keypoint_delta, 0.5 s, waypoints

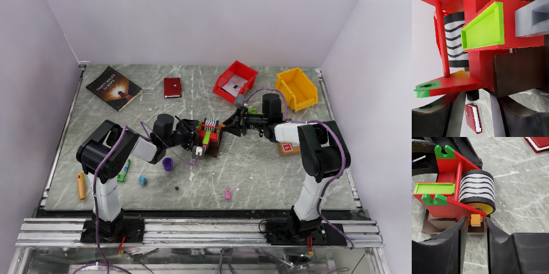R 100 866 579, -94 25 22, 22 -1 97, 24. L -11 893 589, 79 36 49, -18 91 -38, 32. Camera 953, 3 85 52, 100 -3 0

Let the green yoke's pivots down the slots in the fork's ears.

R551459479506509519510512508 L463476461496499509492508509
